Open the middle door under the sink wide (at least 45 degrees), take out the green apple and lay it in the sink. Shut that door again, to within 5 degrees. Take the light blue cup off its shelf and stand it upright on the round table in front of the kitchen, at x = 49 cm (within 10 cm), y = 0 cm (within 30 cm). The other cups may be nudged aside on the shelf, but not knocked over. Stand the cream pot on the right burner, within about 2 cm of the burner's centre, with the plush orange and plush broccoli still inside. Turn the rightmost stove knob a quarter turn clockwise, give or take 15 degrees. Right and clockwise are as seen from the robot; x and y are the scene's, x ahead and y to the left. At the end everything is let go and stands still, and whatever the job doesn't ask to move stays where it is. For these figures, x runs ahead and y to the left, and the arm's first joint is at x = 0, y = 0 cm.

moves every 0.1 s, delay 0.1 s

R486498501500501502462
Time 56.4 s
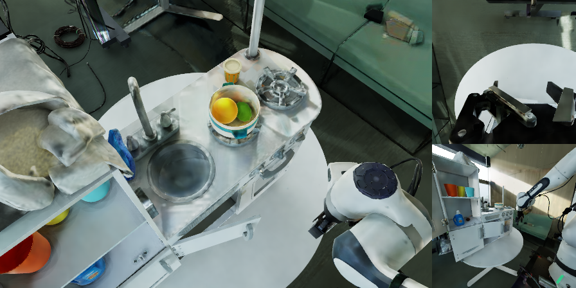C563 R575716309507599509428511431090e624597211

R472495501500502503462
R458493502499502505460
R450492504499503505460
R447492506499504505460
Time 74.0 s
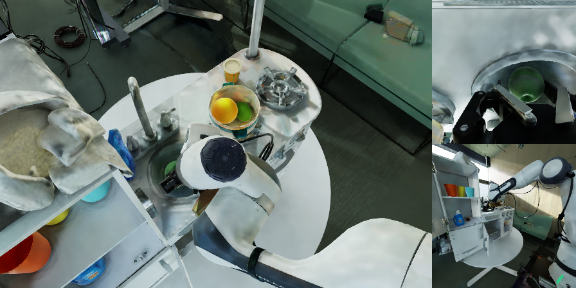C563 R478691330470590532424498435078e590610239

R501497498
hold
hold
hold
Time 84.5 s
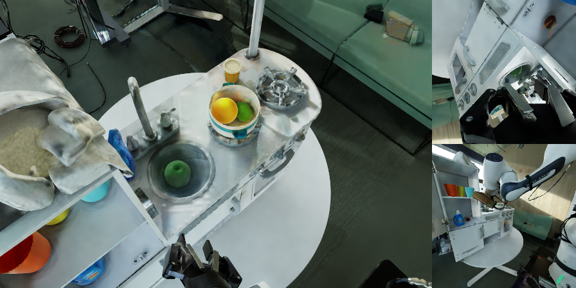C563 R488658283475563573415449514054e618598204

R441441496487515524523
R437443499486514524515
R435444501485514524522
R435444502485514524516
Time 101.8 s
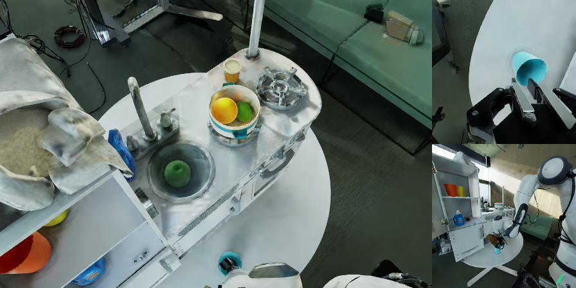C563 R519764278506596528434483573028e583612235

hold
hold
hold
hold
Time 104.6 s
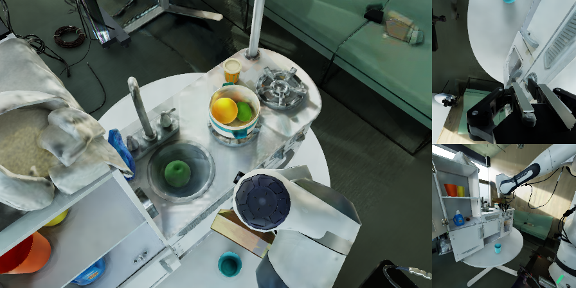C563 R530677317517591538413496549028e612599219

R488452565501488496500
R484463567501488497505
R482471566500489497505
R482476564500489497506
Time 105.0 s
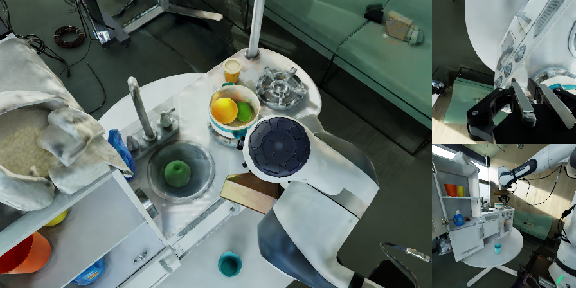C563 R530660331514590542407497537030e610600223

R482478563500490497500
R482478562501490498500
R482477562501490498500
R485485548501493498500
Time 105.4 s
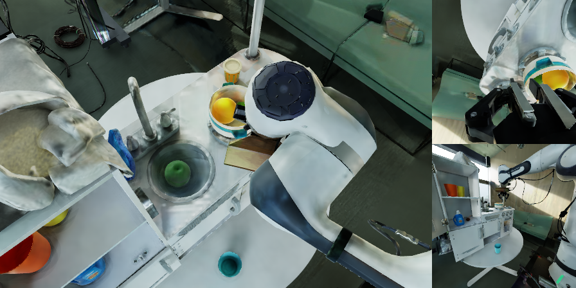C563 R528652346510590543403499525034e604602230

R488494534501497499500
R490501523
R492504516
R494505514
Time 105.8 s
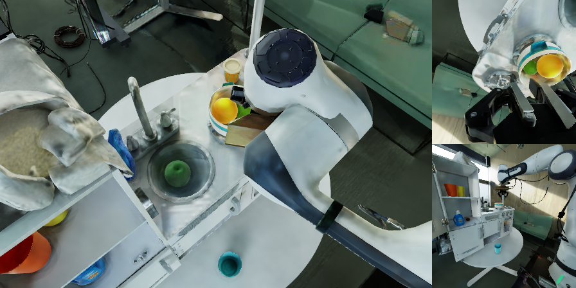C563 R526648353508589544402499520034e600605236

R495505513
R496505512
R497504509
R498501505
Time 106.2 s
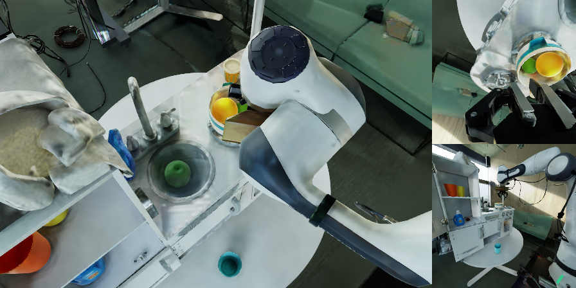C563 R525649355509589544402499521034e598606237

hold
R500497498
R501498497
R502499498
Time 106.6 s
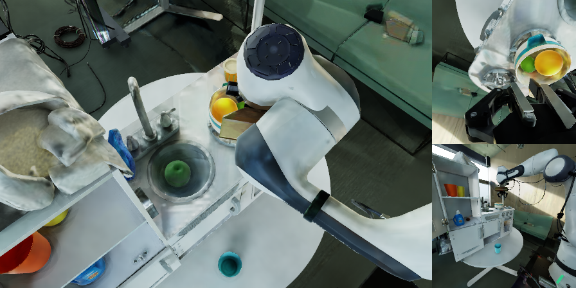C563 R524649357509589544402499521034e597607239

R503500498
R503500499
R503500499
R502500498
R502500498
R502500498
R502500498
R502500498
R502501498
R501501499
hold
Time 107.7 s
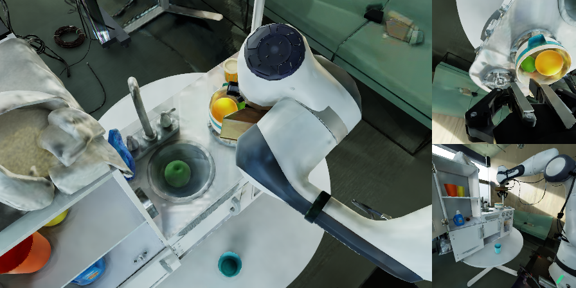C563 R525649356509589544402500521034e597607238

hold
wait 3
R500510507499498500500
R501521514498497500500
R501532515498497501500
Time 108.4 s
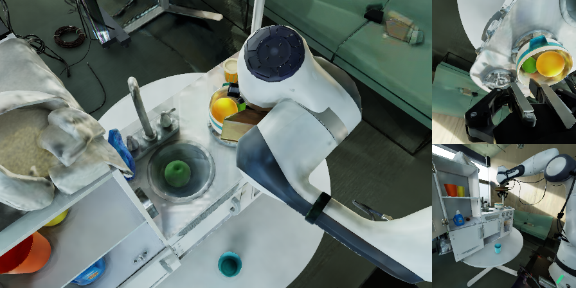C563 R525650356510589544402501521034e598607238

R499538517498497502500
R497532514498498502500
R495527510499498502500
R494522507499499503500
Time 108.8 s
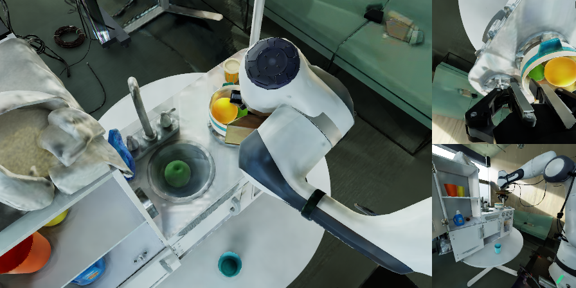C563 R527659358511590543402503520034e598607239

R493517506500499503500
R494513506500499503500
R495508507500500503500
R496505507500500503500
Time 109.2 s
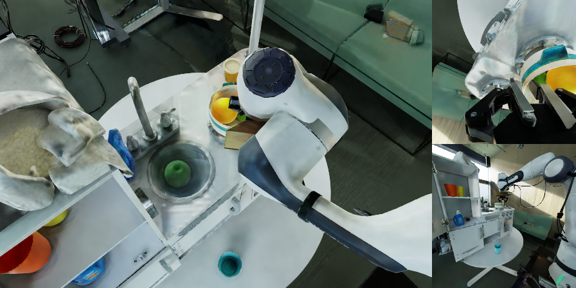C563 R527664358511590542402503518034e598607239

R496503507500500503500
R495502507500500503500
R495502507500500503466
R495502507500500503466
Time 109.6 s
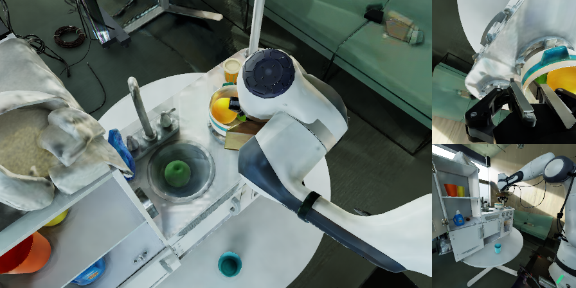C563 R527664358510590542402503518033e598607240

R496503506500500503468
R496503505500500502479
R497503503500500501489
R498502501500500501495
